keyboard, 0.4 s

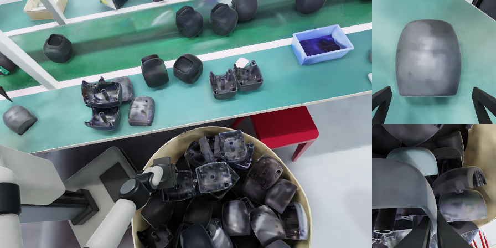R -115 765 131, 34 93 16, -15 -12 98, 6. L -861 685 402, 55 71 -44, -61 -1 -79, 90. Camera 752, -9 92 39, 100 10 0

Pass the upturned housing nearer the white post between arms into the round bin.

R> a1 f22 s1 x6 L> d1 f20 s3 q1 x1
